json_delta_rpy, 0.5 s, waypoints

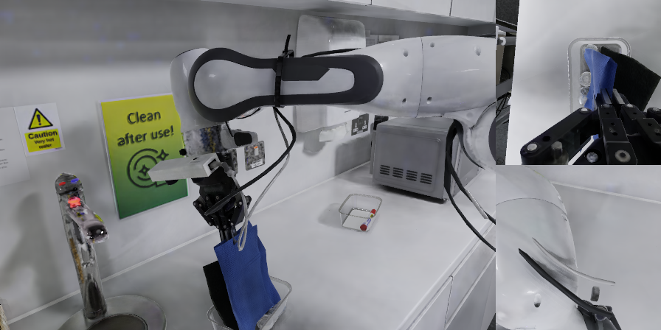R 583 327 192, -25 -2 -97, 93 29 -24, 6. Camera 120 637 516, 75 -58 -30, -62 -78 -4

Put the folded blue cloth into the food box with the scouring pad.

{"arm": {"position": {"x": -1.2, "y": -1.6, "z": 1.8}, "rotation": {"roll": 0.1, "pitch": -0.6, "yaw": -0.2}, "grip": 0.77}}
